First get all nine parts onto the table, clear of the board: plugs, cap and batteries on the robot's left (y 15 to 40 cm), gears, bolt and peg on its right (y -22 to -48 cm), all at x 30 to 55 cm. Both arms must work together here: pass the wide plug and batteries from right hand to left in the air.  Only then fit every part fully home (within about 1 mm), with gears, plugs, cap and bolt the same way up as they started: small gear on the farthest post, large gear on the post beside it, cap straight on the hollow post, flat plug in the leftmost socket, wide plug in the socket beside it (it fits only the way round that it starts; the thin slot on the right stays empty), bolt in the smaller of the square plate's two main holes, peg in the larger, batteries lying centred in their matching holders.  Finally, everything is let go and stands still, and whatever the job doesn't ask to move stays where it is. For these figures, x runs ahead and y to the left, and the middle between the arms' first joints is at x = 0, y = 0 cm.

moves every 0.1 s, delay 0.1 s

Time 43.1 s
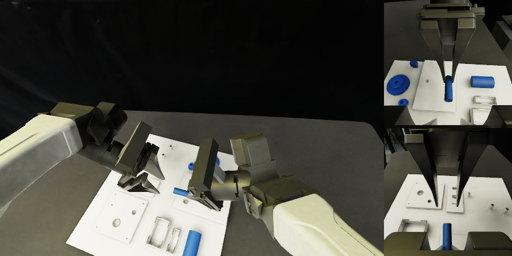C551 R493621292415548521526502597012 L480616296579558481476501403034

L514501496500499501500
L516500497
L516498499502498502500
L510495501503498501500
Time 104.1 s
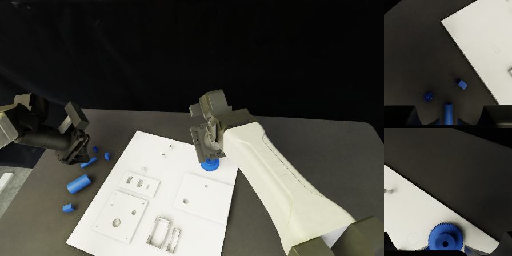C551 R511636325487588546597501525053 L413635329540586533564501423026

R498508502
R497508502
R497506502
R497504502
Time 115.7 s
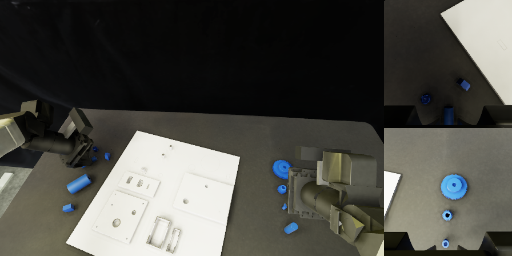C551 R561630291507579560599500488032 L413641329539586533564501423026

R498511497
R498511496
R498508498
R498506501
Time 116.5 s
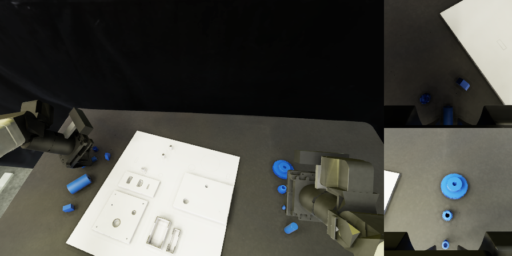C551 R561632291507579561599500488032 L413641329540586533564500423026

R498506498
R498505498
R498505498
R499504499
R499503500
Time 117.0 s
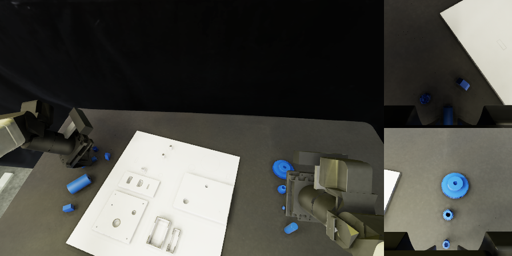C551 R560633290507579561599500489032 L413641329540586533564500423026

R499503500
R499503499
R500503499
R500503500
R500503500
R500502500
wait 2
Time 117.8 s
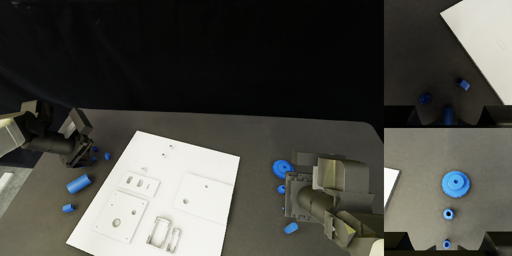C551 R560634290507580560599500489032 L413641329540586533564500423026

hold
R500500501
R500502502
R500505502
R501507503501500499500
R500509503
R500510502
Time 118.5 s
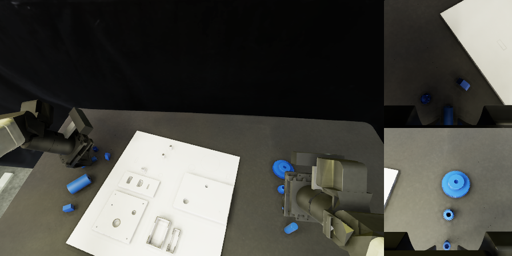C551 R560635291507579560599500488032 L413641329540586533564500423026

R500509501
R501508501
R501508501
R501507501
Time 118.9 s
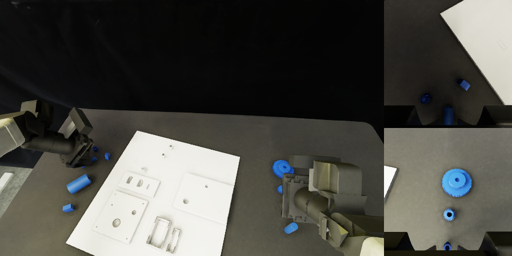C551 R560637291507579561599500489032 L413641329540586533564500423026

R501507501
R501504501
R501503501
R501502500
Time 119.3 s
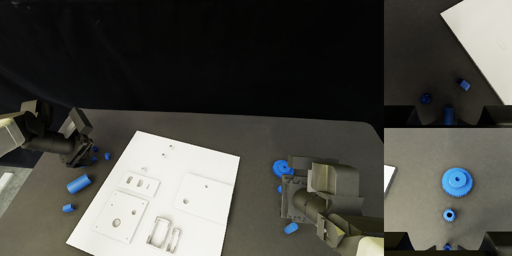C551 R560639291507579561599500489032 L413641329540586533564500423026

R501502500
R501502499
R501502499
R501502499
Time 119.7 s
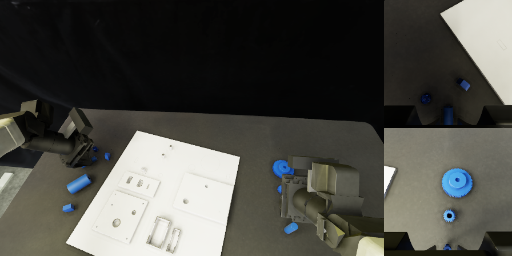C551 R560639291507579561599500489032 L413641329540586533564500423026

hold
hold
hold
R500501500500500500468
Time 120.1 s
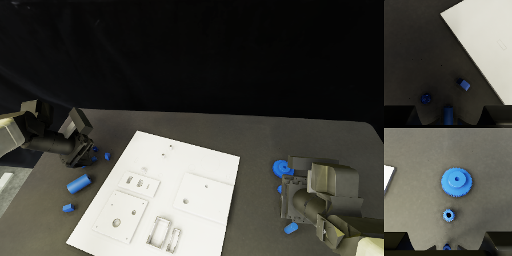C551 R560639291507579561599500488032 L413641329540586533564500423026

R500500500500500500468
R500501500500500500482
R500500500500500500491
R500500500500500500491
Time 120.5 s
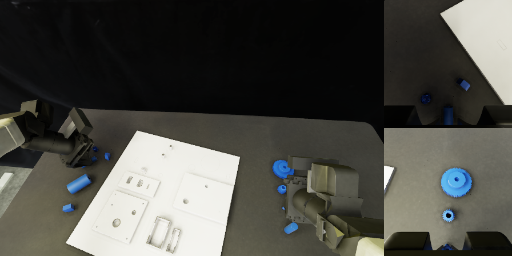C551 R560639291507579561599500488010 L413641329540586533564500423026

R500500499500500500491
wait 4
R499491499
R499483499
R491466499499498500491
R484449499499496500491
R467439502500492500491
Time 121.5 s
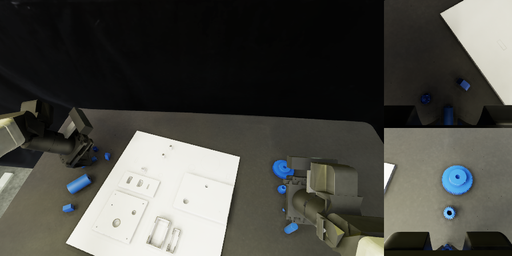C551 R558636290506581558600499490010 L413641329540586533564500423026

R455439502501489501491
R450460497498489501491
R452480491495490501491
R457491489493491500491
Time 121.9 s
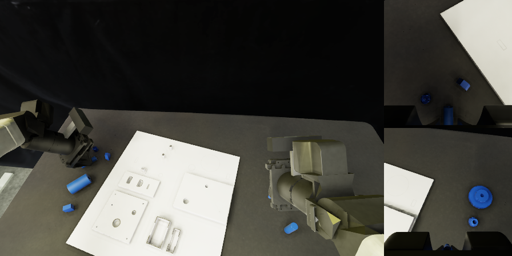C551 R542622292497580561600500505010 L413641329540586533564500423026

R475493492495495500491
R474493498497495500491
R470493499497494500491
R461493501497492500491
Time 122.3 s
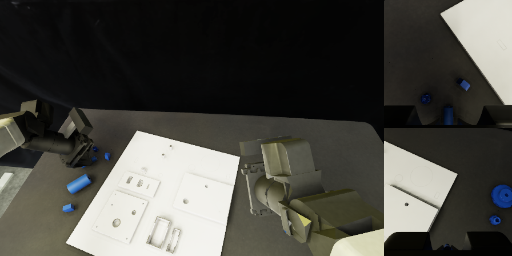C551 R532622290493583556599499513010 L413641329540586533564500423026

R468492501498494500491
R470492501498494500491
R469493501498494500491
R462493502497492500491
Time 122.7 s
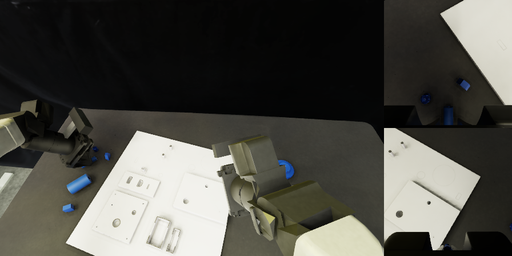C551 R520622289488584553597499523010 L413641329540586533564500423026

R455493501497490500491
R454493500497490500491
R456493500497491500491
R457494499497491500491
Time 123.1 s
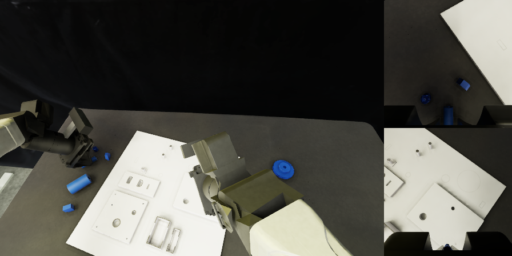C551 R505622289482586548593499536010 L413641329540586533564500423026

R457494498496490499491
R457494498496490499491
R471494499497493500491
R471494498497493499491
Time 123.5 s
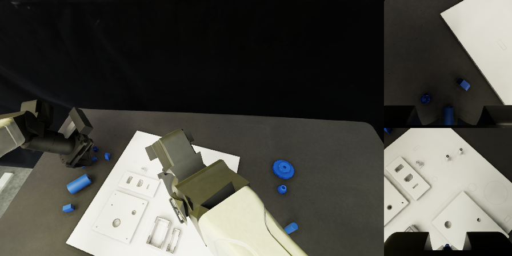C551 R490622289478587544589499546010 L413641329540586533564500423026

R468495496496492499491
R459495499496490499491
R454495496496488499491
R455496494496487498491
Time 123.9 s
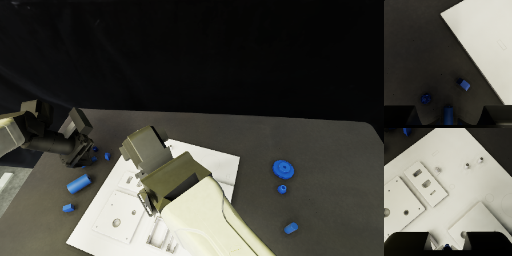C551 R478622289476588541585499553010 L413641329540586533564500423026

R458496494496487498491
R460500494495488498491
R462503494495488497491
R471505493495490497491
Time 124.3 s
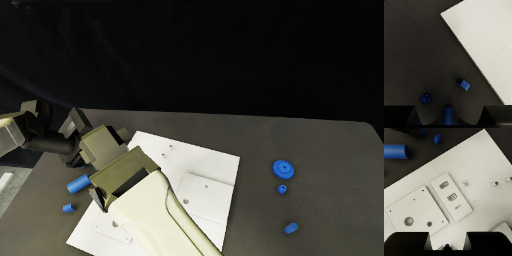C551 R463622290473589537578498563010 L413641329540586533564500423026

R481512491495491497491
R489516491495493498491
R492517494496495499491
R493512498497496500491
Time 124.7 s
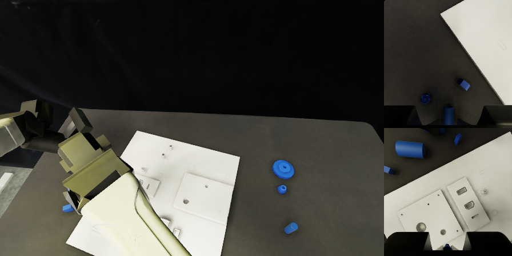C551 R457627287473591532573498568010 L413641329540586533564500423026

R494511500498497501491
R494509501499497502491
R494508501500498502491
R494509501500498502491
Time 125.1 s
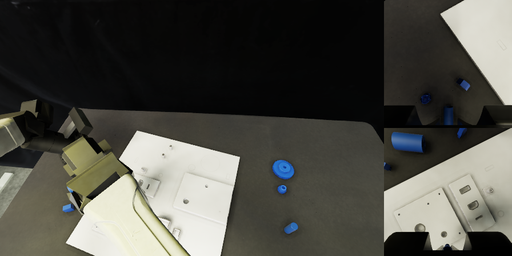C551 R457631287474592530573498569010 L413641329540586533564500423026

R495509500
R494506501500498502491
R495506500500498502491
R494506501500498502491
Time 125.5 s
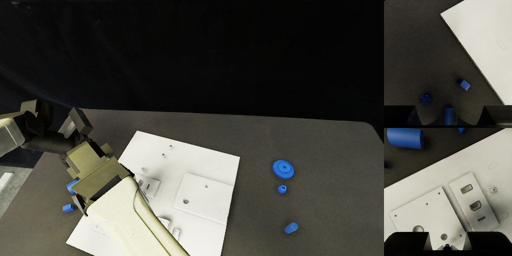C551 R457633287474592530573498569010 L413641329540586533564500423026

R495505500
R495502500
R495502500
R496502500
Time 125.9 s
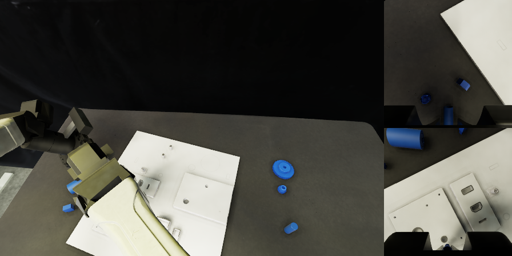C551 R457634287474592530573498569010 L413641329540586533564500423026

R497502499
R497502499
R497502499
R498501499
